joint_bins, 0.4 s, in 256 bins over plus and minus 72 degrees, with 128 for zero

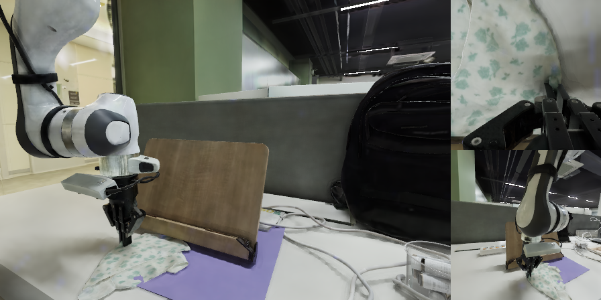R joints 13 27 2 -143 -2 171 20, 435 125 17, 0 0 -100, 5 100 0, 9. Camera 77 -330 310, 88 45 -13, 45 -89 0

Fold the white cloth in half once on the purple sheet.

115 118 139 118 136 130 121 0
